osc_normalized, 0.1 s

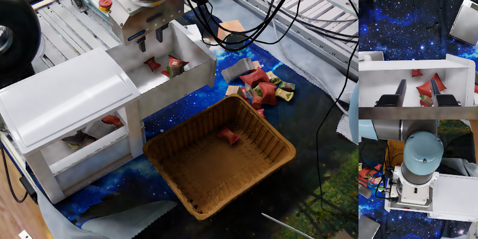R 637 44 187, 11 -11 -99, -10 -99 9, 38. Camera 123 411 724, 46 -40 -79, -65 -76 1

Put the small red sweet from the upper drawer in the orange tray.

[0.002, -0.006, -0.043, 0.000, 0.000, 0.000, 0.30]
